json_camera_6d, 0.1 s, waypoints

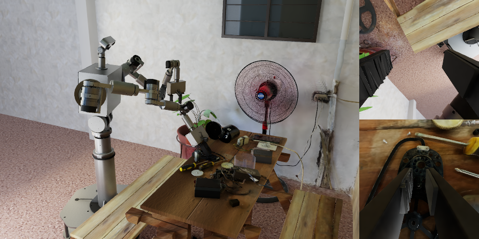R 172 199 1921, 55 84 -3, -51 30 -81, 18. L -30 -125 2403, -4 93 36, -77 19 -60, 72. Camera 875, 0 -94 -34
{"right": {"position": [0.172, 0.199, 1.921], "rotation": [0.663, -0.458, -0.592, -0.511, 0.302, -0.805], "gripper": 0.018}, "left": {"position": [-0.030, -0.125, 2.403], "rotation": [0.633, 0.304, -0.712, -0.773, 0.195, -0.603], "gripper": 0.072}}

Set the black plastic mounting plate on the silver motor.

{"right": {"position": [0.172, 0.201, 1.922], "rotation": [0.671, -0.453, -0.587, -0.507, 0.298, -0.809], "gripper": 0.018}, "left": {"position": [-0.030, -0.126, 2.406], "rotation": [0.633, 0.304, -0.712, -0.773, 0.196, -0.604], "gripper": 0.072}}
